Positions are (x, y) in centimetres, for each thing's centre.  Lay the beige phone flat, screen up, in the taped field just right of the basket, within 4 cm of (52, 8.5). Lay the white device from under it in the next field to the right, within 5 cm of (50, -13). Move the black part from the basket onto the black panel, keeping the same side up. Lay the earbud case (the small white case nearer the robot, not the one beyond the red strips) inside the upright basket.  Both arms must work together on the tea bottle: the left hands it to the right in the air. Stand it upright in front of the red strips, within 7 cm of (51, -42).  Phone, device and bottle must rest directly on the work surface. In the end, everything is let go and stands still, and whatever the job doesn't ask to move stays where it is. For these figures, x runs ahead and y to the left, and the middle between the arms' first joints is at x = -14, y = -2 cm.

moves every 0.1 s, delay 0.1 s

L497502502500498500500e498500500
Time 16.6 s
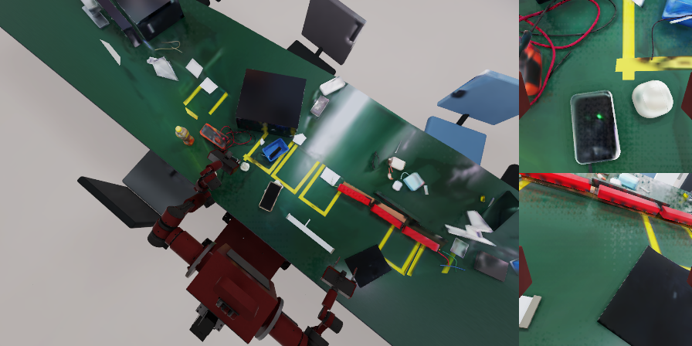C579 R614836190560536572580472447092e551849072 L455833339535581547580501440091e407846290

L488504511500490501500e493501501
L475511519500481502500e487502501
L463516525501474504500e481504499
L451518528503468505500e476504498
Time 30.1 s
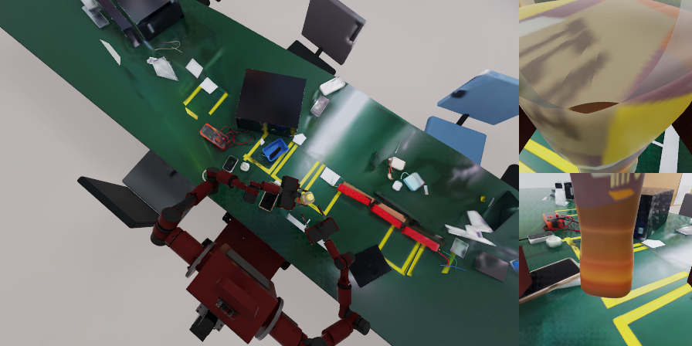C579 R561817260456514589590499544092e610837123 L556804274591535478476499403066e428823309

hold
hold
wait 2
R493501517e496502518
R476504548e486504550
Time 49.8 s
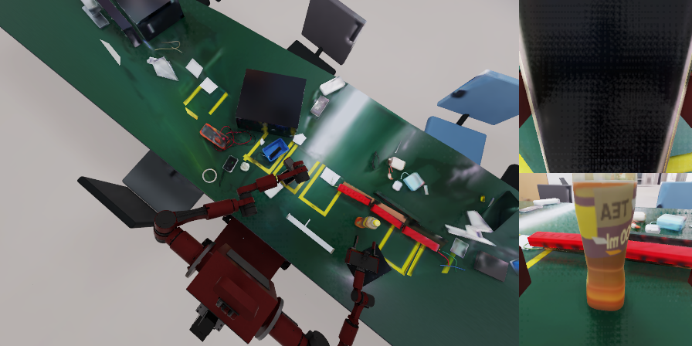C579 R640835222531514594595500468093e599834076 L546866319504600502558499418083e475794278

L500503500
L500502500
L500502500
hold
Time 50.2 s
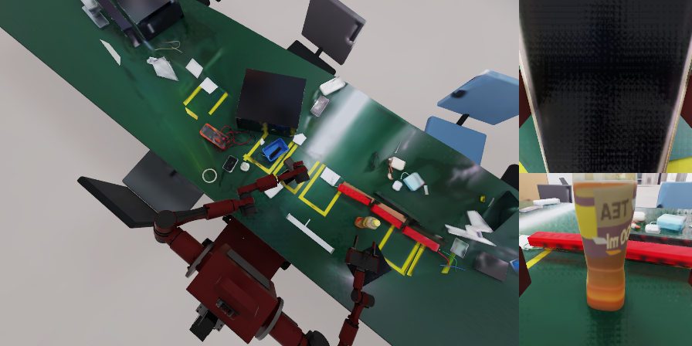C579 R640835222531514594595500468093e599834076 L546867319505600502558499418083e475794278

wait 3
L500500500500500500514
L500500500500500500509
L500500500500500500506
hold
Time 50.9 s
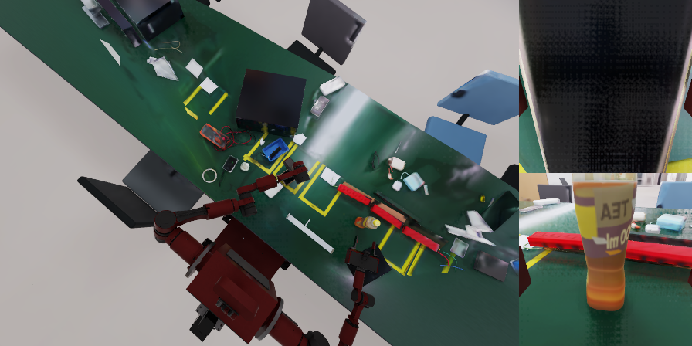C579 R640835222531514594595500468093e599834076 L547867319505600502558499418093e475794278

hold
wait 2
L500494500
L500488500
L500486500
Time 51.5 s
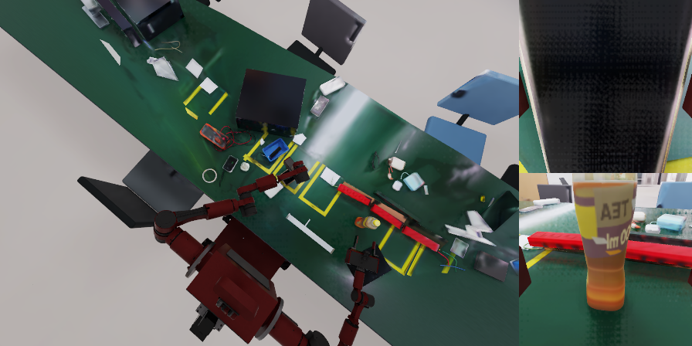C579 R640835222531514594595500468093e599834076 L547865319505600503558499419093e475793278

L500486500
L500486500
L500486500
L500487500
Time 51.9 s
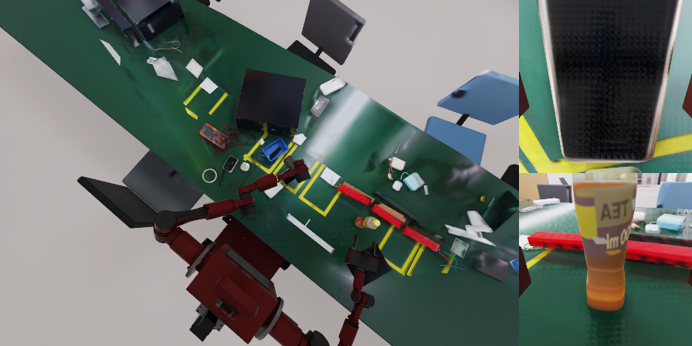C579 R640835222531514594595500468093e599834076 L546859319505600503558499419093e476793278

L500493500
hold
hold
hold
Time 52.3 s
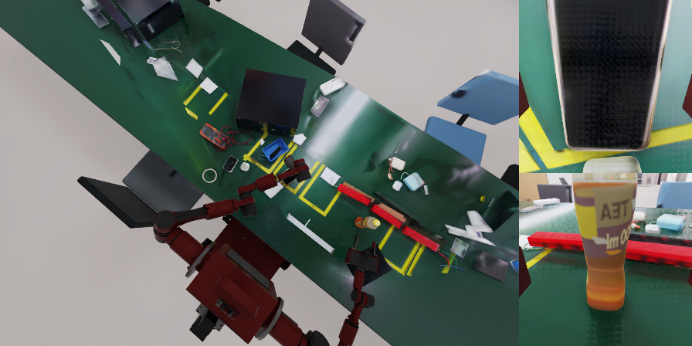C579 R640835222531514594595500468093e599834076 L546857319505600503558499419093e476792278

L500500502e500500501
L498499507502498500500e498504502
L495497514504496499500e495512503
L493497519506495498500e491520505
L490497521508494497500e488525506
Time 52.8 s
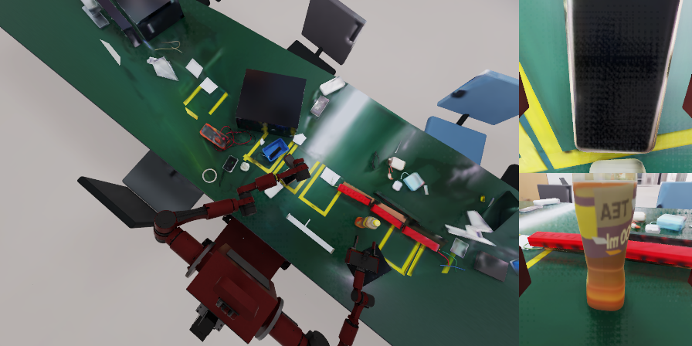C579 R640835222531514594595500468093e599834076 L546855324507599508562502421093e474796279

L488496520508494497500e485529506
L486496516509494497500e483530506
L485495511510495496500e480534505
L484497503509496495500e477536503
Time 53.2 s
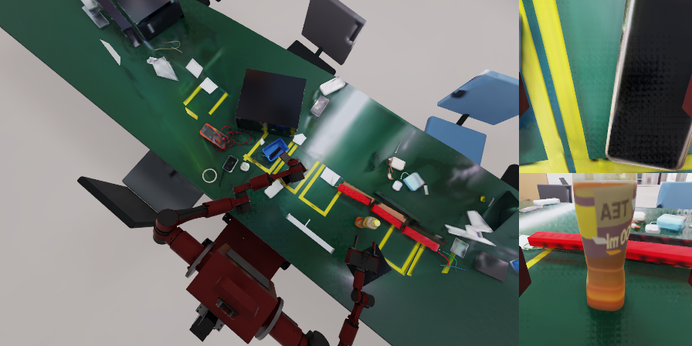C579 R640835222531514594595500468093e599834076 L541852331512597523568509428093e467808281

L483498494508497495500e476536501
L483500485508498495500e474536500
L482502476506500494500e472536498
L481504468504502494500e471535496
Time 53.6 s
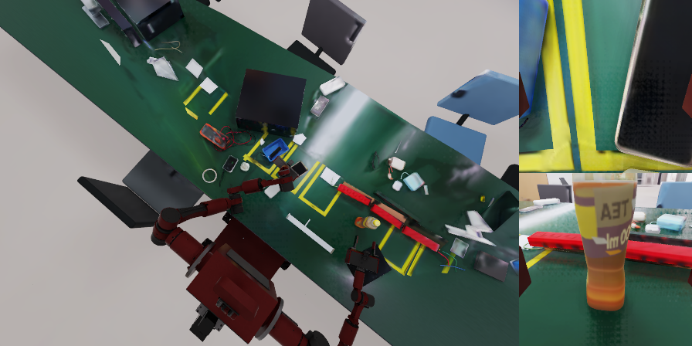C579 R640835222531514594595500468093e599834076 L534851325519592534571510431093e456823281

L480505462503503494500e471533494
L479506458502503494500e471530493
L478507457500504495500e472527492
L478507459499504496500e475523492
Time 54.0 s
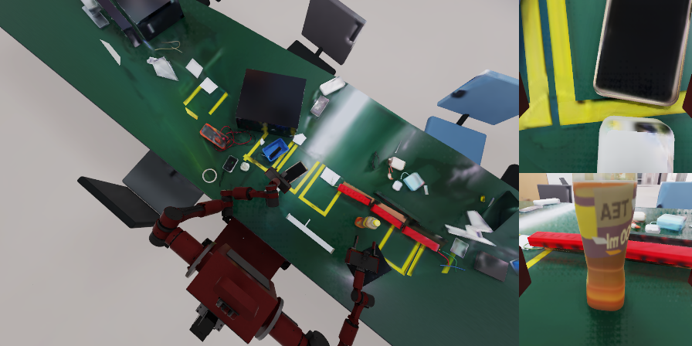C579 R640835222531514594595500468093e599834076 L526852308529589535569506428093e445836279

L480506463498504496500e478519493
L483505469498504497500e481516494
L486504476498502498500e486511495
L492503486e491507497
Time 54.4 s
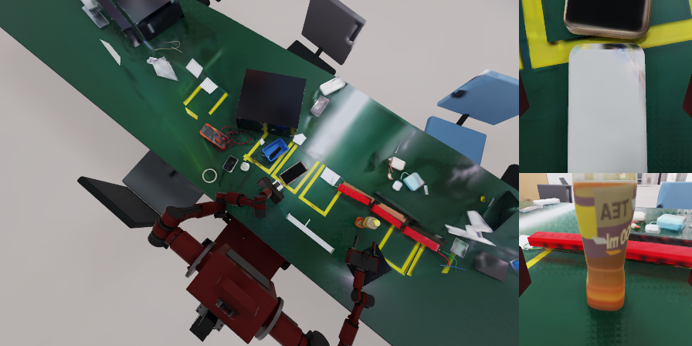C579 R640835222531514594595500468093e599834076 L519854295535588531566500425093e437842277

L497502495e496503499
hold
hold
hold
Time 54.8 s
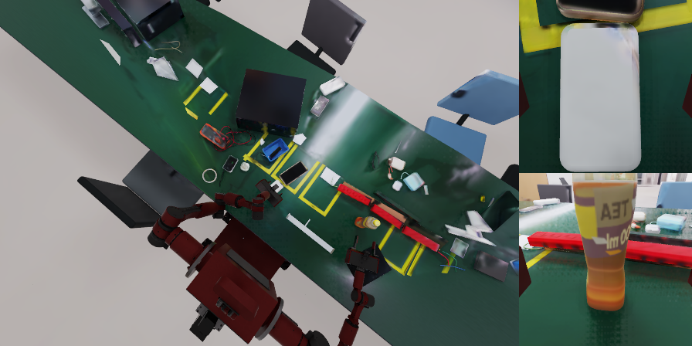C579 R640835222531514594595500468093e599834076 L518854294535588531566500425093e436844276

hold
L499503502
L497506504499499499500
L498505503
L499506501e498506489
L500507500e499507487
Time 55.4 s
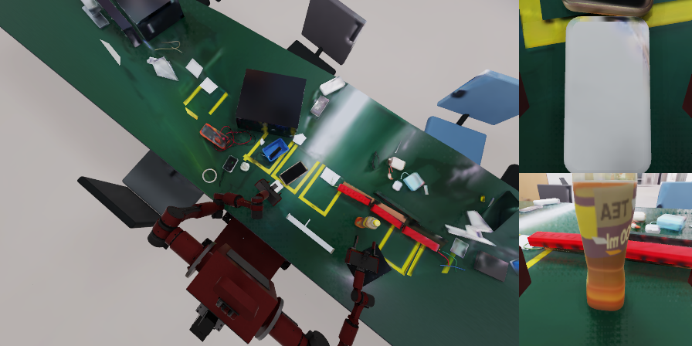C579 R640835222531514594595500468093e599834076 L516857295535588531567499425093e434845275

L500507499
L500506500
L500506500
L500506499
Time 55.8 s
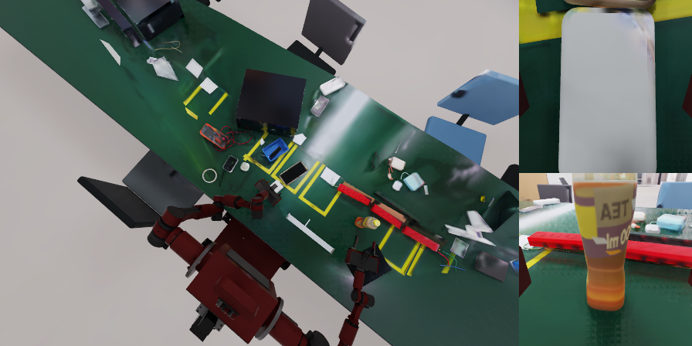C579 R640835222531514594595500468093e599834076 L517859295535588530567499425093e433847272

L500505500e499505489
L500504500e500505487
L500504499
L500504500
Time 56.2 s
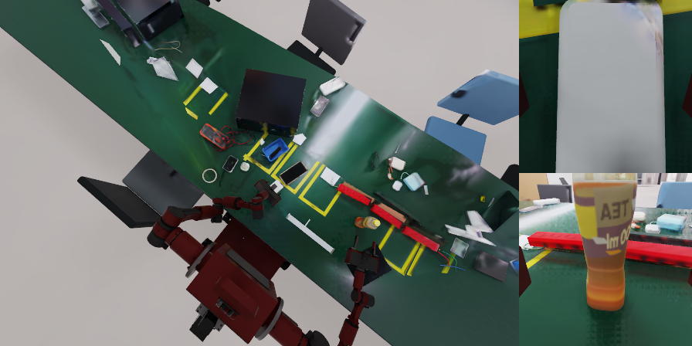C579 R640835222531514594595500468093e599834076 L516861295535589530567499426093e432848270

L500503500
L500503500
L500503500
L500502500e501503491
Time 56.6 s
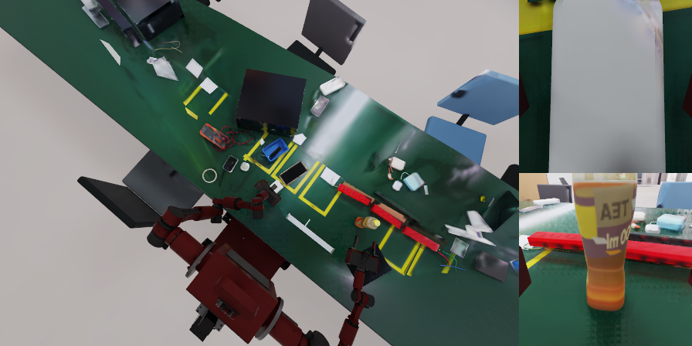C579 R640835222531514594595500468092e599834076 L517862295535589530567499425093e432848269

L500502500e501503490
L500503499
L500503500
L500502500
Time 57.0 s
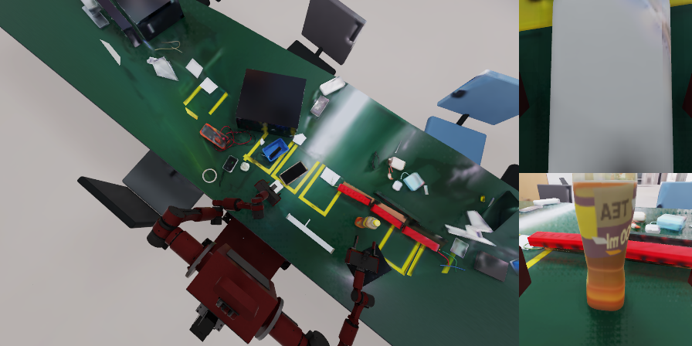C579 R640835222531514594595500468092e599834076 L516864295535589530567499425093e432849267

L500502500
L500502500
L501502500
L500502500e500502493
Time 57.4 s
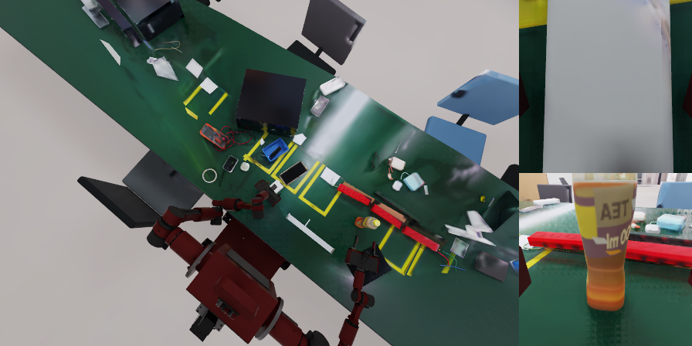C579 R640835222531514594595500468092e599834076 L516864295535589530567499425093e432850266

Le500502493
hold
hold
hold
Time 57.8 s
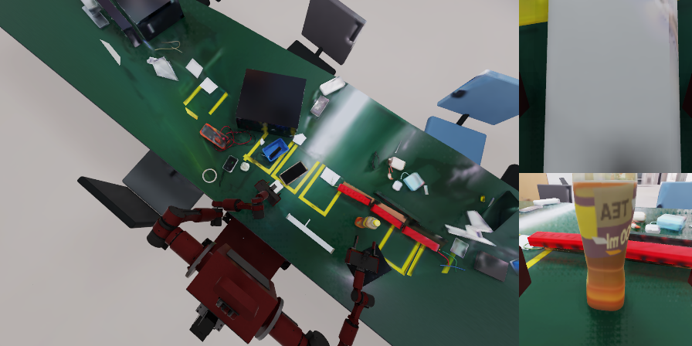C579 R640835222531514594595500468092e599834076 L516865295535589530567499426093e431850265

L500500500500500500460
L501500500500500500460
L500501500500500500460
L500500500500500500460
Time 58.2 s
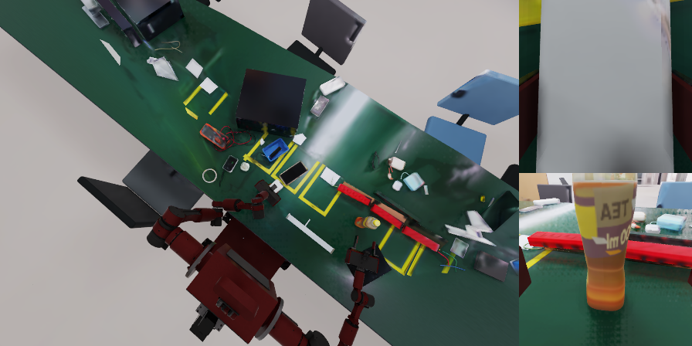C579 R640835222531514594595500468092e599834076 L516865295535589530567499425063e432850265

L500500500500500500460
L500500500500500500460
L500494500
L500488500
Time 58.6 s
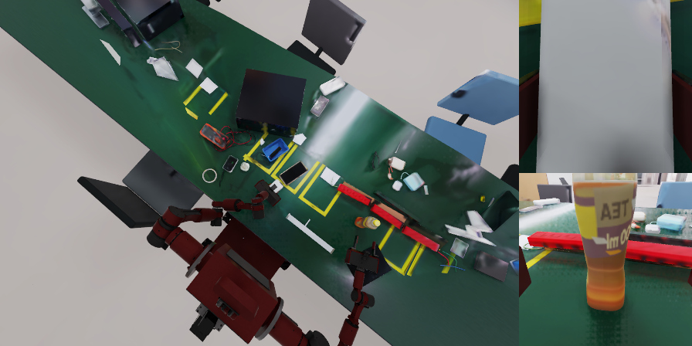C579 R640835222531514594595500468092e599834076 L516864295535589530567499425063e432849265

L501485500
L501485500
L501488500
L500488500
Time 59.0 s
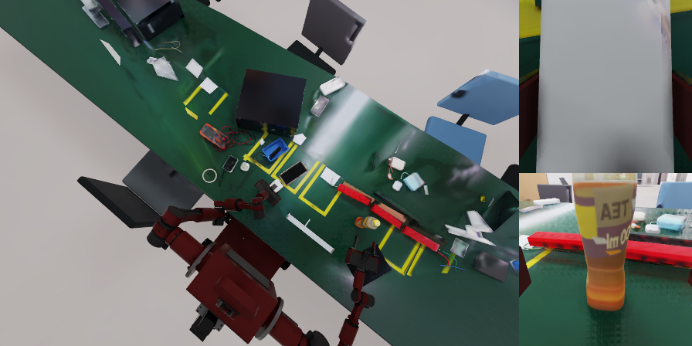C579 R640835222531514594595500468092e599834076 L516859295535589530567499426063e435848266

L500486500
L501485500
L501485500
L500488500
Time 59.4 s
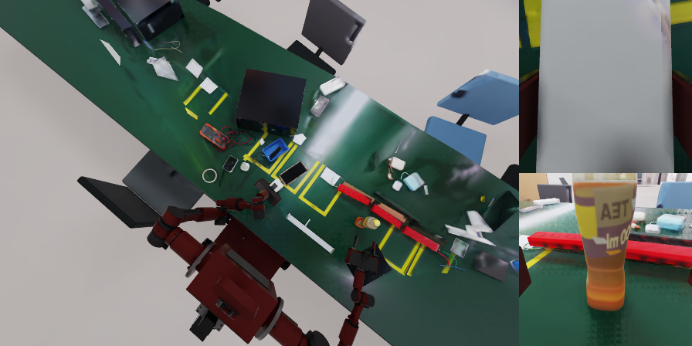C579 R640835222531514594595500468092e599834076 L516853295534589530567499426063e438846267

L501494500
hold
hold
hold
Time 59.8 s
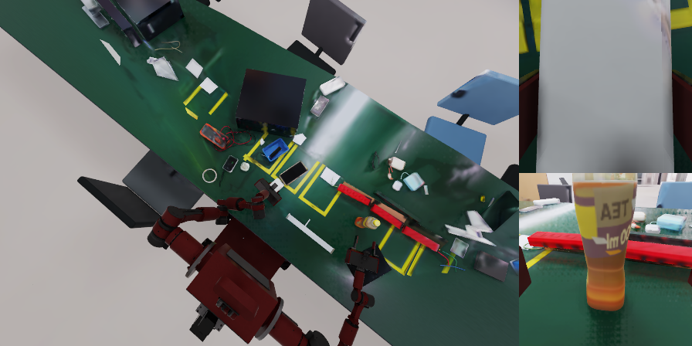C579 R640835222531514594595500468092e599834076 L516852295535589530567499426063e440844267

L503500500e501499501
L511500498501501500490e504497502
L522500496501503500490e509493502
L532500494501504499490e515489503
L540500492501504499490e519485504
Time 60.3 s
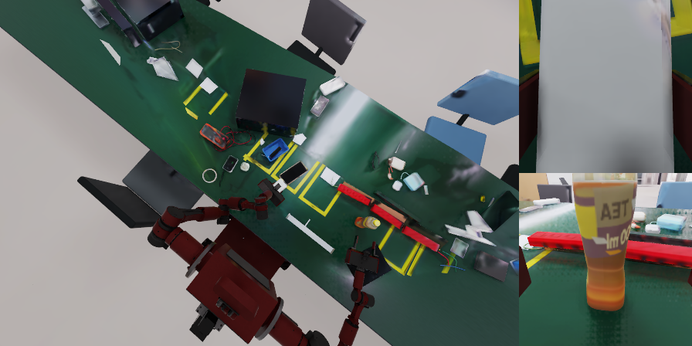C579 R640835222531514594595500468092e599834076 L525852293536588530564500423063e444841268

L547500490501505500490e523481504
L552501488500505500490e527477504
L554502487500505500490e527475504
L554503486501505500490e528473503
